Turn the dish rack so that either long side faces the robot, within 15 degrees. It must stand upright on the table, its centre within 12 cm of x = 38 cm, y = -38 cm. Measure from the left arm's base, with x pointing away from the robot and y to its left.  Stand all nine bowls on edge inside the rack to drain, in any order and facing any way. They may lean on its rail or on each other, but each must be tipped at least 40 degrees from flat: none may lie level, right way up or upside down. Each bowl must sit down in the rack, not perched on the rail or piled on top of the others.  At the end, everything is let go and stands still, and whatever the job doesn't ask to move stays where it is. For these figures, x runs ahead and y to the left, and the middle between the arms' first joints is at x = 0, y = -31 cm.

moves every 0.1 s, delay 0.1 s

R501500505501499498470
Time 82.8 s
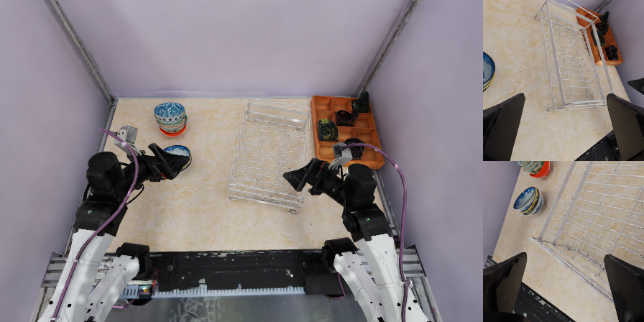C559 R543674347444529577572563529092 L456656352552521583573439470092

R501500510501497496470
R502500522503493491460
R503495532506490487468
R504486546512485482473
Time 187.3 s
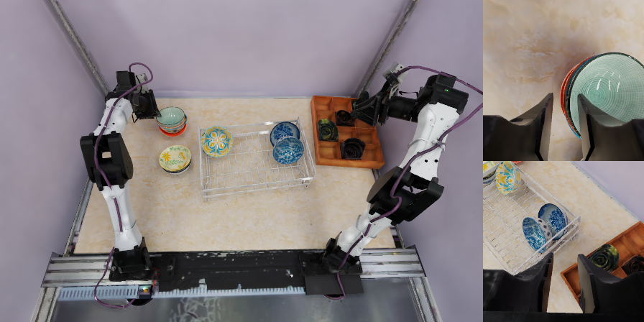C559 R588648388424530557560502580030 L417704432513577563597476508026

L500502500
L500503500
L500503500
L500503500
L500503500
L500503500
L499503500
L500503500
L500503500
L500503500499500500475
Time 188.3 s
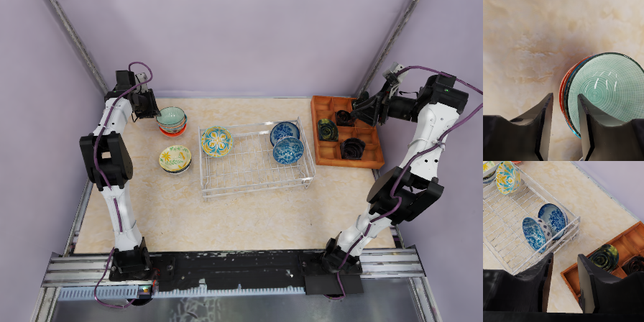C559 R588648388424530557560502580030 L417703432514576563597476508026

L499503500499500500475
L499503500499500500485
L499503500
L500503500
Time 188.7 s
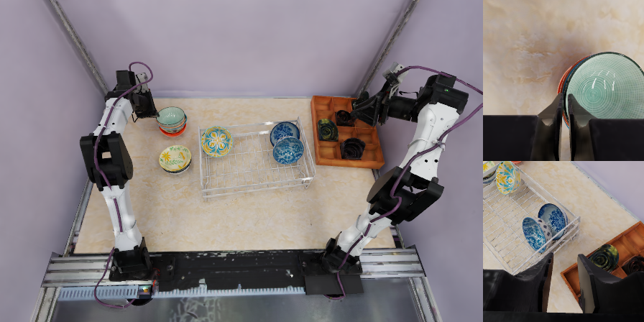C559 R588648388424530557560502580030 L418703432515576563597475507004

L500503500
L499503500
L499502500
L499502500
L499502500
L499502500
L499502500
L499502500
L499502500
L499502500
hold
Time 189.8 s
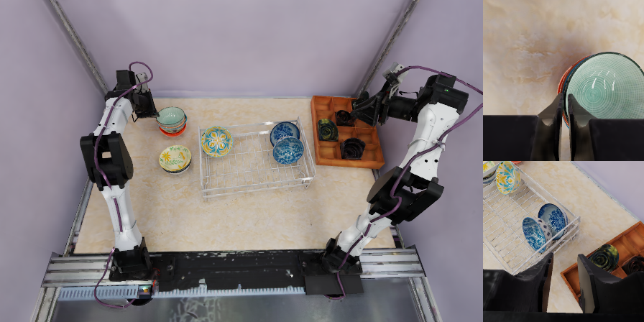C559 R588648388424530557560502580030 L418703432515576563597475508004

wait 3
L500499500
L500497501
L500490501
L500484501
L500470501502500500498
L500458501504500500498
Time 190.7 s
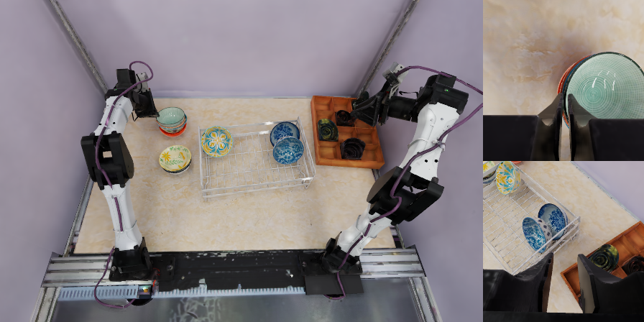C559 R588648388424530557560502580030 L418703432514578561597476508004

L502440500509502500498
L502429498513503499498
L508422492516505500498
L513409487521508501498
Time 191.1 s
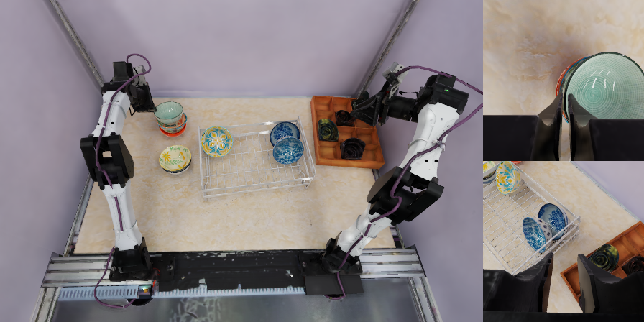C559 R588648388424530557560502580030 L417696432513577562597477509004

L524398484527513503498
L534398480531518504498
L550411481532524506498
L564427483531529508498
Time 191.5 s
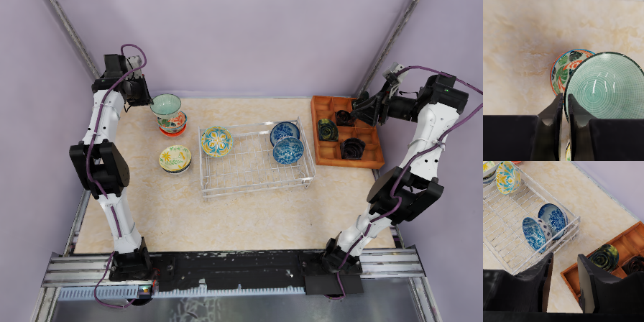C559 R588648388424530557560502580030 L421678426514569571598481499004

L575443484529533511498
L581453483528536514498
L582455481528536515498
L581453480529537515498
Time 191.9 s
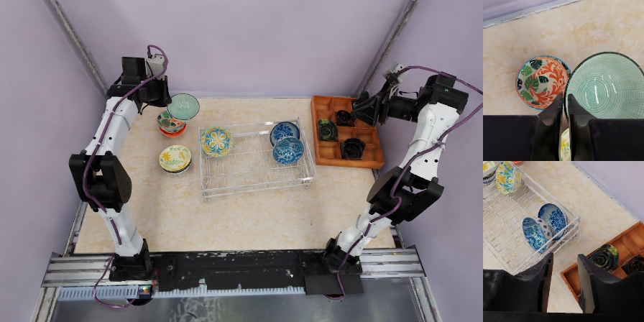C559 R588648388424530557560502580030 L443671421530560574594494467004

L579450479530537514498
L578449479531537514498
L577450477531536514498
L578452476530536514498
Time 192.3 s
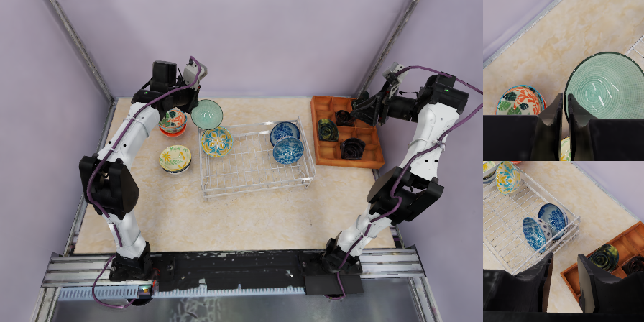C559 R588648388424530557560502580030 L468668415546555569576516437004

L577453475529536513498
L577451477528536512498
L572457482526534511498
L568471484522532512498
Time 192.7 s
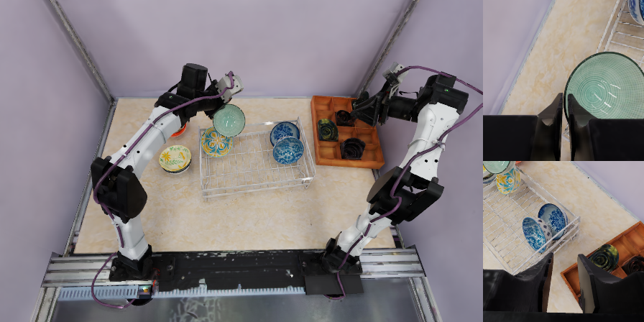C559 R588648388424530557560502580030 L493661407561551560546539420004

L556494486516527512498
L547508487512523512498
L535517491509518509498
L527519496507514507498
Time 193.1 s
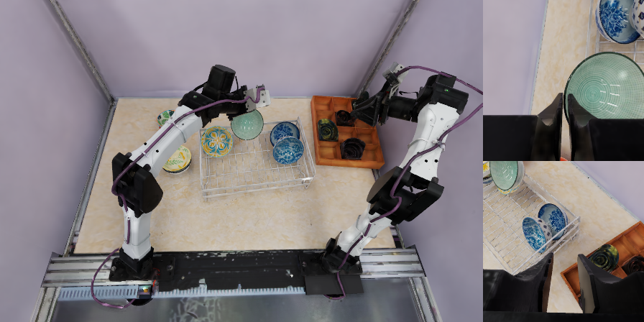C559 R588648388424530557560502580030 L511664403568555549518552417004

L518520501505510503498
L513522504504507501498
L510519505503505500498
L510517505503504499498
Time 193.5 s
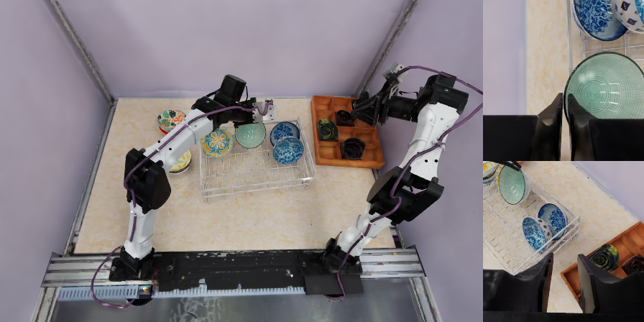C559 R588648388424530557560502580030 L515676403566561543507552415004

L510509505504503497498
L510503504504503496498
L509494503505503495498
L509488504506503495498
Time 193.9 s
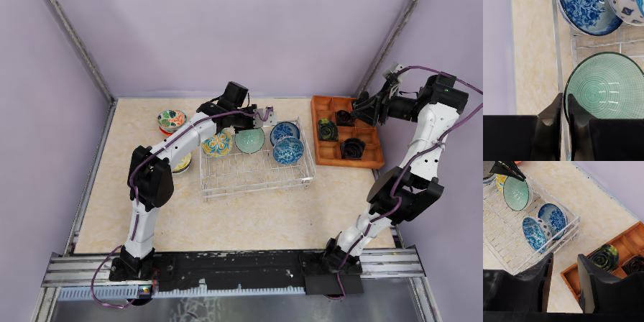C559 R588648388424530557560502580030 L516684403565564541505550413004

L508486503506503495498
L508486502505503495498
L508487501505503495498
L507487501505503496498
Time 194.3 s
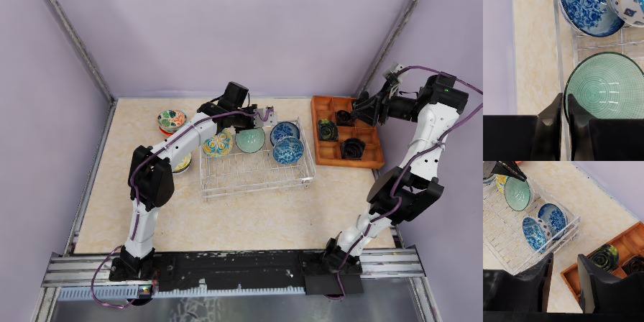C559 R588648388424530557560502580030 L516684404565564541505550414004

L507488501505503496498
L506487499504503496498
L505488499503502497498
L503489498502502498498
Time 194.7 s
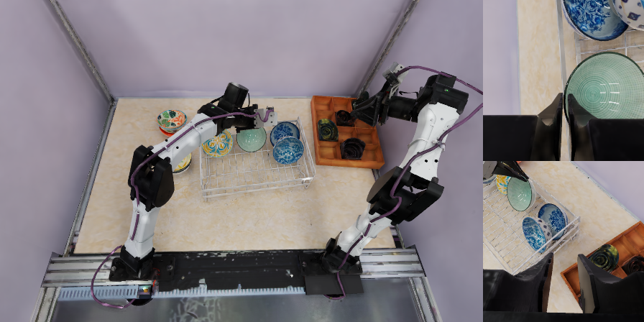C559 R588648388424530557560502580030 L517684405567561542505553415004

L501489498
L500489499
L499490499
L498490500
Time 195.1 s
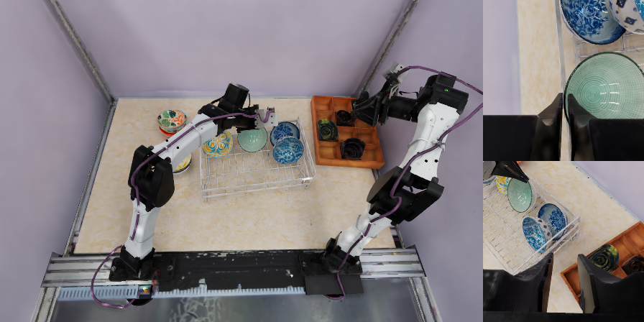C559 R588648388424530557560502580030 L518684404568561541504553415004

L498490500
L499491500
L499493500
L499496500
hold
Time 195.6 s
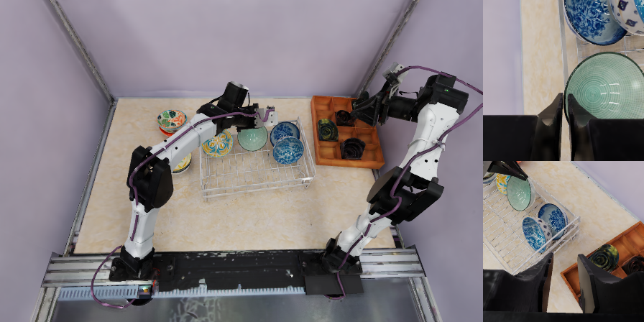C559 R588648388424530557560502580030 L518681404569560542504554416004

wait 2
L499502502
L499505503
L499511506
L499518508500499500498
L500523511
L501529512
L499531510
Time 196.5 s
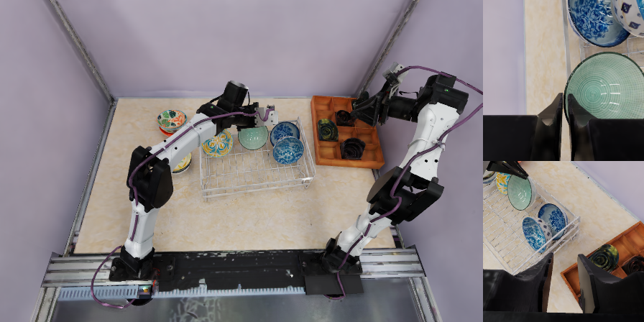C559 R588648388424530557560502580030 L519680405569558543505556417004

L498537511497499501498
L497541511496499502498
L496542512496499502498
L497545512496499502498
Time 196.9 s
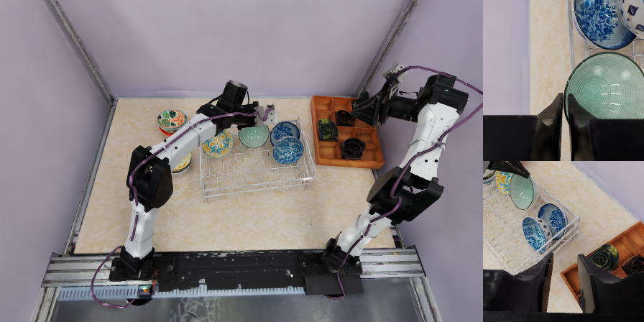C559 R588648388424530557560502580030 L519680406571556544506557418004

L497549511495499503498
L497550510495500504498
L498548509495500504498
L497546509495500503498
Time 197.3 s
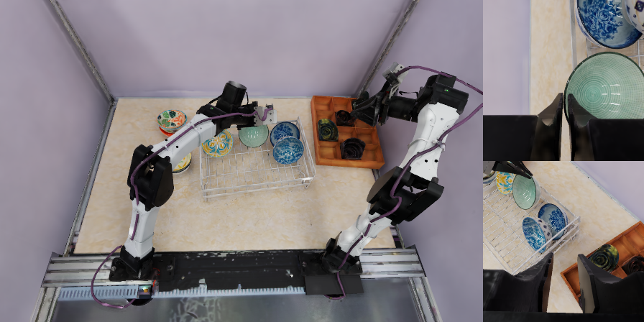C559 R588648388424530557560502580030 L519682408571555544506557418004

L497544509495499503498
L497542508495499503498
L497542507495499503498
L497541506495499503498
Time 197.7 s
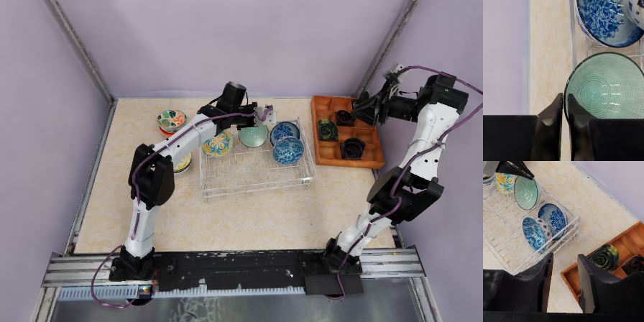C559 R588648388424530557560502580030 L519683409571555544506557418004

L497540506495499503498
L497540505495499503498
L497541505495499503498
L496538504495499504498
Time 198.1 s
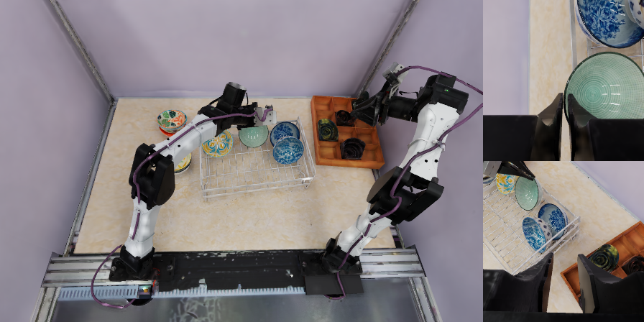C559 R588648388424530557560502580030 L519685409571555544506557418004

L497527502496499503498
L499509501
L499507498
L500506497
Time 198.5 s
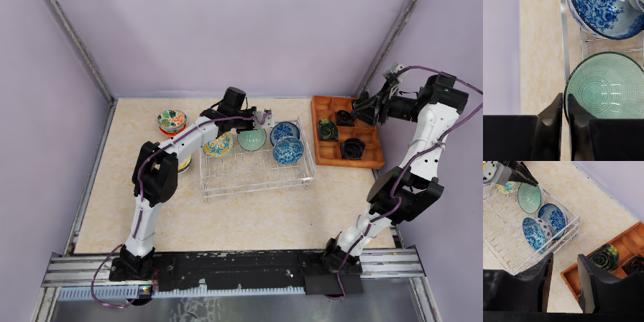C559 R588648388424530557560502580030 L518692411569557543506556417004

L500506497
L500506497
L499506497
L500506497
L499506498
L499506498
L498506498
L499506498
L499506498498500501523
L498505498498500501523
L498505499498500501520
L499497499
L501490500
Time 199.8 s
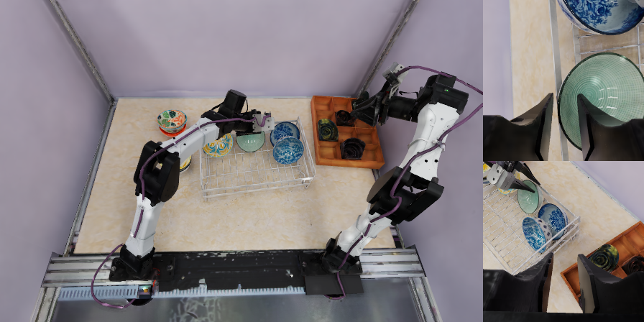C559 R588648388424530557560502580030 L517696410568560541505553415025

L501488501
L501487501
L501487501
L502487501
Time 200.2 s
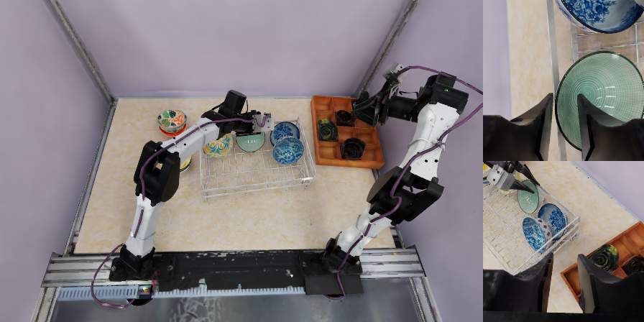C559 R588648388424530557560502580030 L517697410568561541504552415026

L502487502502500498500
L502487502502500498500
L502486500502500498500
L502487498
L501484494501500499506
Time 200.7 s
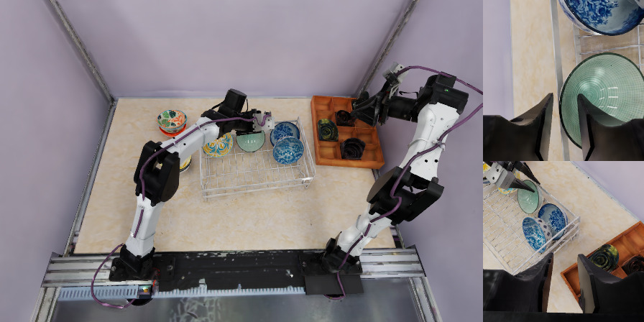C559 R588648388424530557560502580030 L518695410568560541505553415026

L500479492501500499506
L496472491500497498508
L494466490500494497500
L486465491497489495500
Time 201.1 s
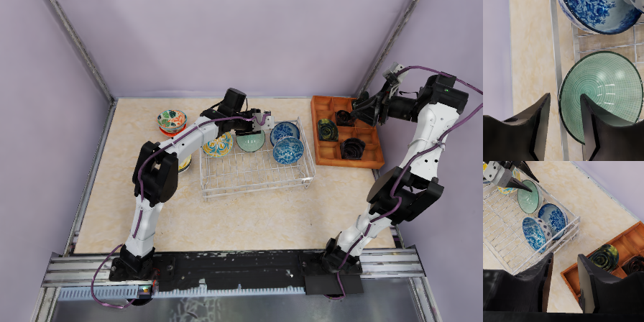C559 R588648388424530557560502580030 L517693409568560541506552415033

L478469493495485494500
L464479498491479493500
L453490502487474493500
L439501510484468492500
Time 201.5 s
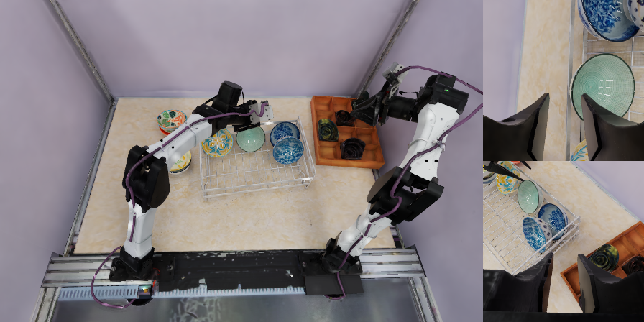C559 R588648388424530557560502580030 L513681406568556547519548415035

L429506516482464491500
L426509516481463490500
L427507515481463489500
L429506513481463488500
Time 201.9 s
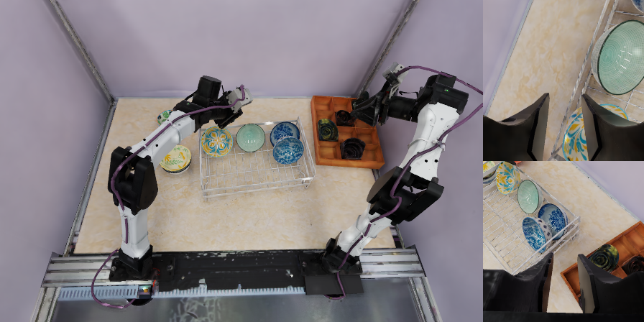C559 R588648388424530557560502580030 L494680412556559558550532420035

L429507511481463488500
L429508510481463488500
L429508510481464489500
L430505510482464488500
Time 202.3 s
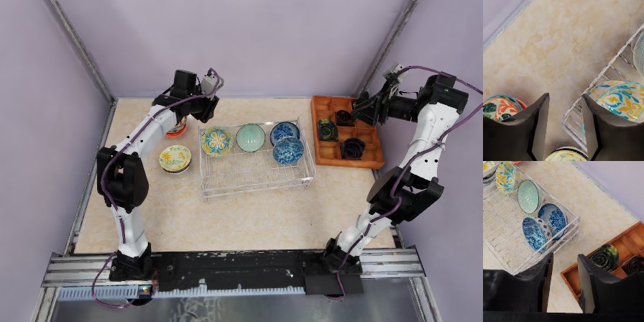C559 R588648388424530557560502580030 L472681417542563565578512439035

L431501512483464488500
L433506513483465489500
L434515513481466489500
L438530511479468490500
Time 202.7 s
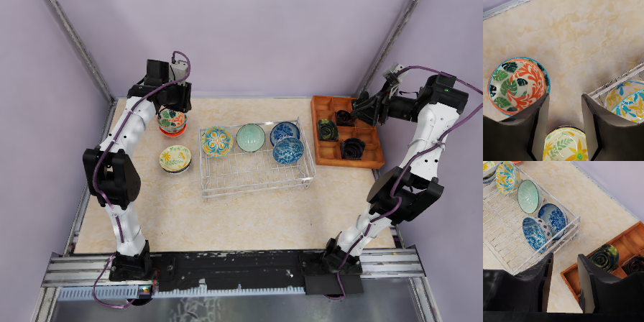C559 R588648388424530557560502580030 L451676421528566570595494468035

L440541508478470491500
L443547505479473492500
L446547505482476493500
L451545505485480494500
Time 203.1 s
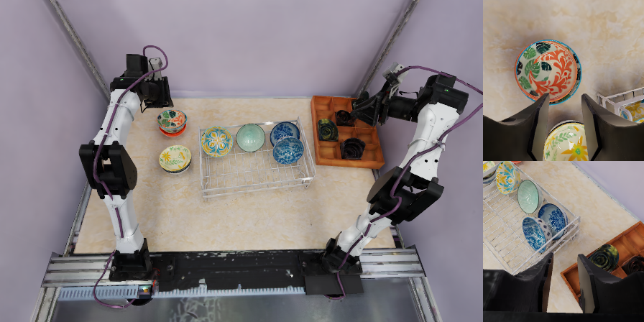C559 R588648388424530557560502580030 L433682425516574565598481497035

L456544506487483495500
L464540505489486496500
L471537504491489497500
L479531502493492498500
